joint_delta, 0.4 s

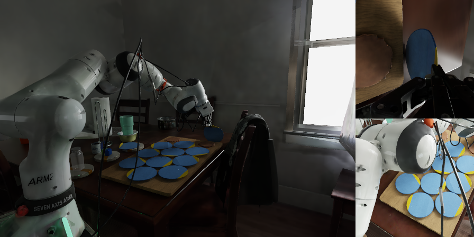R joints 26 59 -25 -70 52 159 51, 883 127 118, 60 14 -79, 76 22 61, 2. Camera -123 -622 437, 69 69 -21, 70 -71 -4

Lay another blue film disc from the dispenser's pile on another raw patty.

R527387527296539545426498
